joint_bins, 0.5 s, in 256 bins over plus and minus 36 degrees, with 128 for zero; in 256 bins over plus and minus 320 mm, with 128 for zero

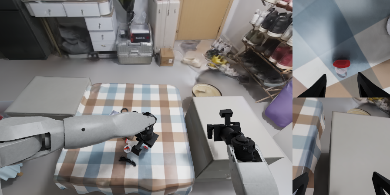R joints 12 -10 -3 120 0 -54 2, 537 -293 187, 81 -8 -58, 1 -99 15, 89. L joints 63 33 -98 -91 -55 -51 52, 507 47 40, -1 -1 -100, 52 85 -1, 43. Torso joints -567. Base. Camera 157 57 783, 68 0 -73, 1 -100 2

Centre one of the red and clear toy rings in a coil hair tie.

128 128 128 128 128 128 128 253 123 124 126 136 118 130 121 116 128 128 128 128
